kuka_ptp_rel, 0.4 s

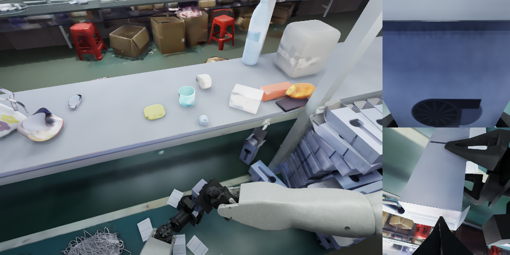R joints -50 -38 95 110 100 39 48, 449 11 268, 46 22 -86, -69 70 -20, 0. L joints -14 8 -15 -80 -2 -15 28, 461 21 150, 70 -69 -20, -70 -71 0, 67. Torso joints -68. Base. Head 0 49. Camera 158 60 990, 66 0 -75, 0 -100 0

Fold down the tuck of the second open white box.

R: PTP_REL {A1 2.64, A2 4.50, A3 1.26, A4 1.66, A5 1.34, A6 2.71, A7 12.33}
L: PTP_REL {A1 0.12, A2 -0.07, A3 0.00, A4 0.32, A5 0.04, A6 -0.31, A7 -0.01}
L: GRIP(64.0)
